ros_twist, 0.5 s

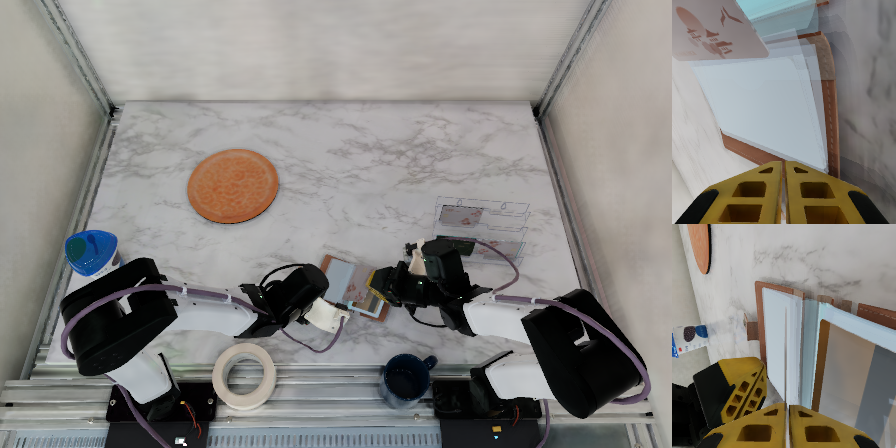R 220 -92 46, 33 77 -54, -20 -50 -84, 0. L 227 17 18, 57 -36 -74, -60 43 -68, 0. Camera -164 -6 944, 51 -2 -86, -1 -100 1

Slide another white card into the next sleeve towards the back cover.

right_twist: {linear: {x: -0.001, y: 0.001, z: -0.006}, angular: {x: 0.00, y: 0.00, z: 0.00}}
right_gripper: {position: 0.000}
left_twist: {linear: {x: 0.000, y: 0.000, z: 0.000}, angular: {x: 0.00, y: 0.00, z: 0.00}}
left_gripper: {position: 0.000}
